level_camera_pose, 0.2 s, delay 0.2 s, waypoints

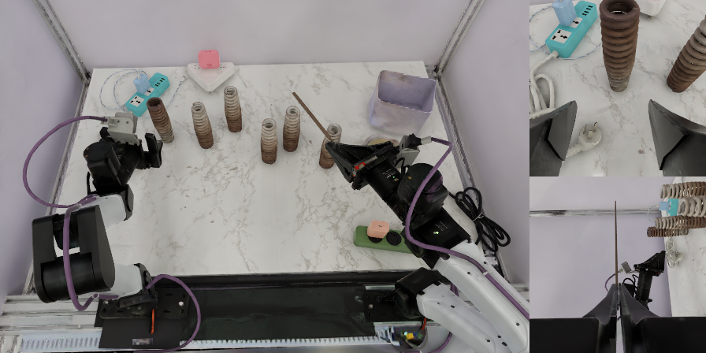R 135 634 428, -52 2 86, 1 100 -1, 3. L -316 812 568, 15 22 96, 99 1 -15, 75. Camera 936, -1 87 49, 100 1 0
R534659357448502586501600499003 L421703392515522596599501485075

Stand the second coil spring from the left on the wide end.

R534659357449501586501600499000 L421704394526522594596500474076
